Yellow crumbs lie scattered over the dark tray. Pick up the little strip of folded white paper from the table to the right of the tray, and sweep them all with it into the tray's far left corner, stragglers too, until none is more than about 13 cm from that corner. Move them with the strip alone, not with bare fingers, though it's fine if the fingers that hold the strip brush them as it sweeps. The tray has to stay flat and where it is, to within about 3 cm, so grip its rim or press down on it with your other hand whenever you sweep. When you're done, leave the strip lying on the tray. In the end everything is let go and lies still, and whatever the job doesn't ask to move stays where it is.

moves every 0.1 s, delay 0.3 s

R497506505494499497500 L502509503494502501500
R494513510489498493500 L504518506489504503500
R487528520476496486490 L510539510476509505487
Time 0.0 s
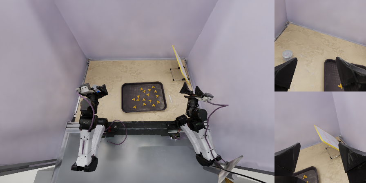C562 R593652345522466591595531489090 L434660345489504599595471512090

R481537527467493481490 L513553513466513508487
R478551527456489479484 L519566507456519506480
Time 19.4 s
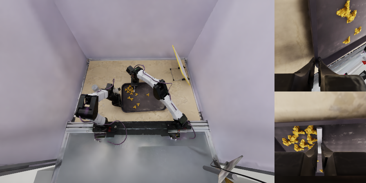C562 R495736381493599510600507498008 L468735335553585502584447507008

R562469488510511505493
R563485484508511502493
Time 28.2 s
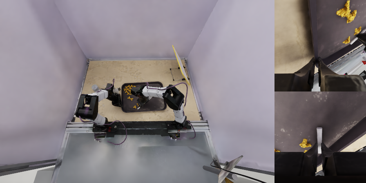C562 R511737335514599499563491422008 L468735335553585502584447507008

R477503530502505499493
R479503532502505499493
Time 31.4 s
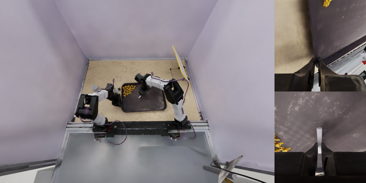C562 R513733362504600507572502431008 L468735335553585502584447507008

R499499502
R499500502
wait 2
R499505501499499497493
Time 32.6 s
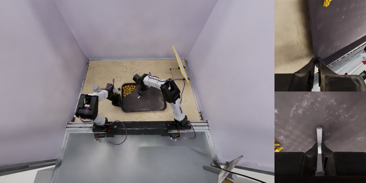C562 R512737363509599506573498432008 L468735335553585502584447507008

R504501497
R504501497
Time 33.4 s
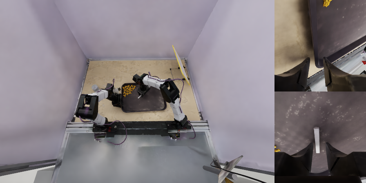C562 R513737362512599504573494432030 L468735335553585502584447507032

R503438497 L475453499
R504441496 L478459493499503499500
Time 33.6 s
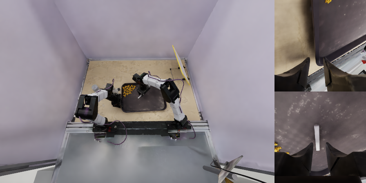C562 R512734363512599504573494432030 L467733334553585501585447508032

R505447494 L482465489497503499500
R507463493 L490476489497504499500
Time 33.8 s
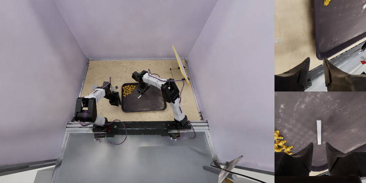C562 R512728364512599504573494432030 L463727336552585505585447508032

R507475493 L496484490498503498500
R505483494 L499489493500503498500
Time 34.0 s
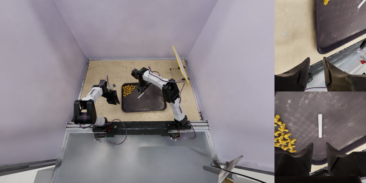C562 R511720364512599504573494432030 L459722337552585505585448508032

R502484497502501502500 L500490496
R501484499503501503500 L500490498
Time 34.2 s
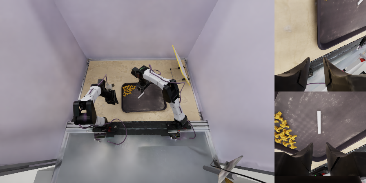C562 R512717364513599503573492432030 L458719336552585503585448509032

R500485500503501503500 L500491499
R500489500502501502500 L500492500
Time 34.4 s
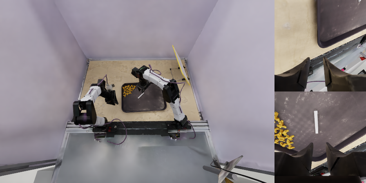C562 R513716363515599502573490433030 L458719335552585501585448508032

R500497500 L500494501
R500503500 L501496502
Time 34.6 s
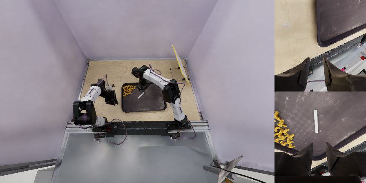C562 R512714363513599503573492432030 L458719334552585501585448508032

R500505500 L501498501
R500505500
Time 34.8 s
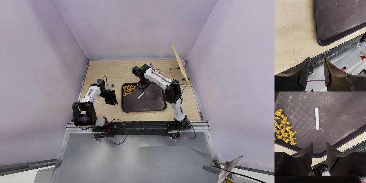C562 R512711363512599505573495432030 L458717334553585502585447507032

R500505500
R500505500
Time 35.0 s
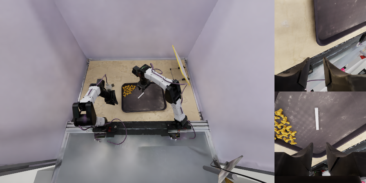C562 R513711363512599505573495432030 L458717334553585502584447506032

R500505500
R500505500
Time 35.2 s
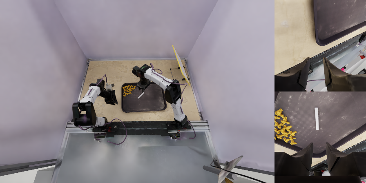C562 R513711363512599505573495432030 L458717334554584502584446506032

R500504500
R500504500
R500504500
R500504500
R500504500
R500504500
R500502500
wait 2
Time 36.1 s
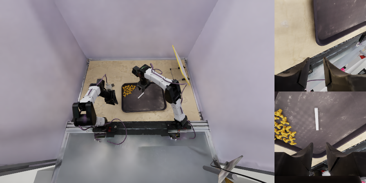C562 R513712363512599504573494432030 L458717334554584502584446506032

hold
hold
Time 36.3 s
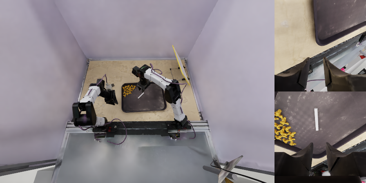C562 R513712363512599504573494432030 L458717334554584502584446506032

hold
hold
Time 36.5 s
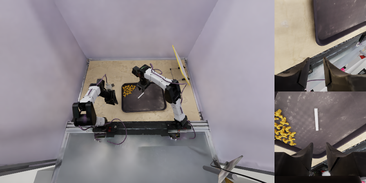C562 R513712363512599504573494432030 L458717334554584502584446506032

hold
hold
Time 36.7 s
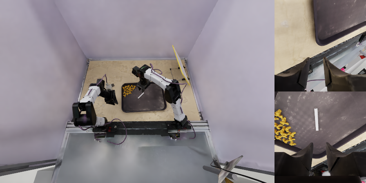C562 R513712363512599504573494432030 L458717334554584502584446506032

hold
hold
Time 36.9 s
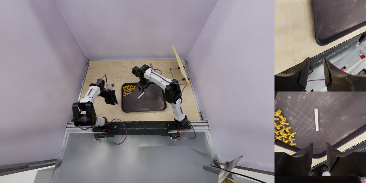C562 R513712363512599504573494432030 L458717334554584502584446506032

hold
hold
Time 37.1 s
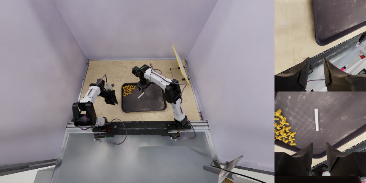C562 R513712363512599504573494432030 L458717334554584502584446506032

hold
hold
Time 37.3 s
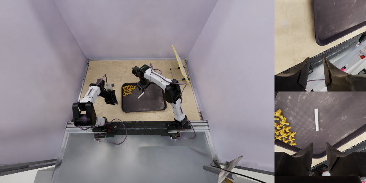C562 R513712363512599504573494432030 L458717334554584502584446506032

done
